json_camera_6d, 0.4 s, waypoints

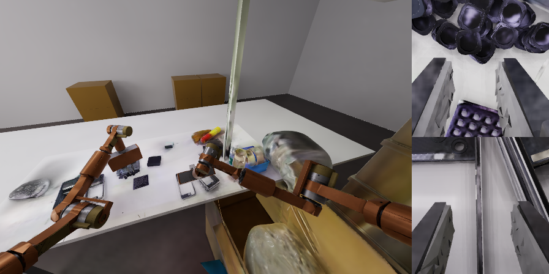R -66 208 688, -20 37 91, 94 -19 28, 22. L -437 199 783, 0 82 57, 73 -39 56, 14. Base. Camera 648, 0 -82 -57
{"right": {"position": [-0.066, 0.208, 0.688], "rotation": [-0.279, -0.909, 0.310, 0.939, -0.192, 0.285], "gripper": 0.022}, "left": {"position": [-0.437, 0.199, 0.783], "rotation": [-0.684, -0.417, 0.599, 0.730, -0.389, 0.562], "gripper": 0.014}, "base": [0.000, 0.000, 0.000]}

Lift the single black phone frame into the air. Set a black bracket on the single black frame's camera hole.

{"right": {"position": [-0.063, 0.266, 0.727], "rotation": [-0.301, -0.887, 0.351, 0.935, -0.203, 0.290], "gripper": 0.022}, "left": {"position": [-0.439, 0.219, 0.795], "rotation": [-0.686, -0.416, 0.597, 0.728, -0.391, 0.564], "gripper": 0.014}, "base": [0.000, 0.000, 0.000]}
